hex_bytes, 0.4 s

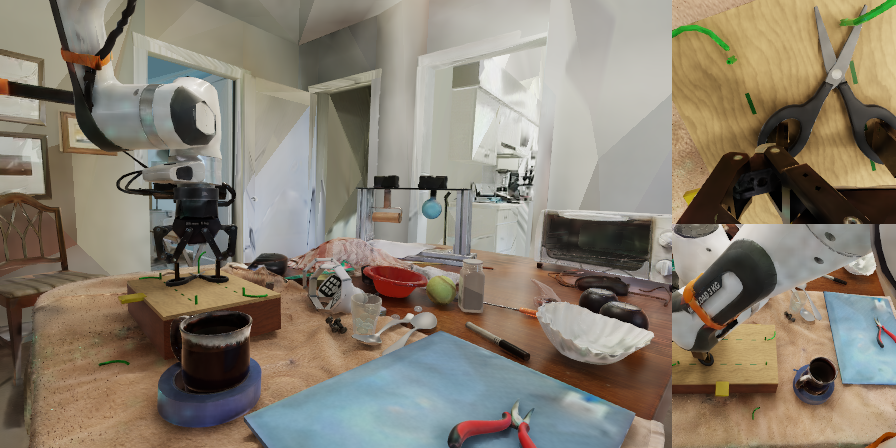R -248 162 624, 1 100 -2, 92 0 38, 61. Camera 233, 0 9 100, 100 -3 0

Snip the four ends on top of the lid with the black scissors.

8058037FC800800800488
